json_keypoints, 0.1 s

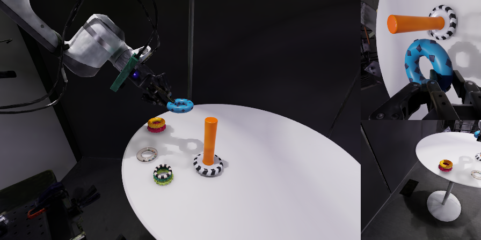R 592 -1 207, 36 -63 -69, -36 59 -72, 28. Camera 252 -417 428, 60 64 -48, 72 -69 -2
{"arm": {"points": [549.1, 74.4, 289.5, 601.2, -15.2, 224.3, 583.6, 13.2, 189.3]}}

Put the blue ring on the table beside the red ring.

{"arm": {"points": [544.0, 101.4, 245.3, 595.8, 22.0, 171.1, 588.3, 33.3, 156.4]}}
